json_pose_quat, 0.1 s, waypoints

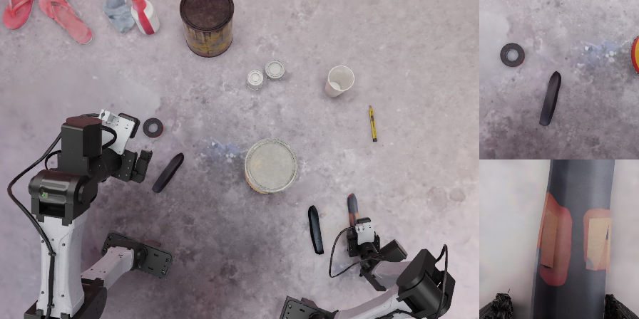R 296 -359 19, 51 25 -82, 51 -86 5, 49. L 273 317 501, 45 -3 -89, -3 -100 2, 94. Camera 235 35 1291, 12 5 -99, 34 -94 -1
{"right": {"position": [0.296, -0.359, 0.019], "rotation": [0.056, -0.919, -0.258, -0.292], "gripper": 0.049}, "left": {"position": [0.273, 0.317, 0.501], "rotation": [0.011, 0.972, -0.012, 0.233], "gripper": 0.094}}

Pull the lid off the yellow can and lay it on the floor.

{"right": {"position": [0.281, -0.349, 0.035], "rotation": [0.081, -0.920, -0.259, -0.284], "gripper": 0.048}}
